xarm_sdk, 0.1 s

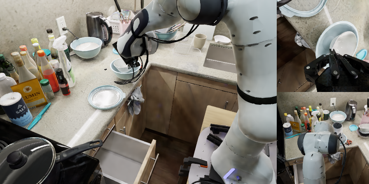R 598 -330 90, 32 -18 -93, 81 -45 37, 4. Camera 167 482 674, 32 -69 -65, -91 -42 0
arm.set_servo_cartesian([598.3, -330.3, 89.8, 158.5, 0.4, 61.0])
arm.set_gripper_position(42)

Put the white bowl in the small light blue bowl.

arm.set_servo_cartesian([597.5, -329.3, 70.0, 157.8, -0.1, 61.6])
arm.set_gripper_position(4)
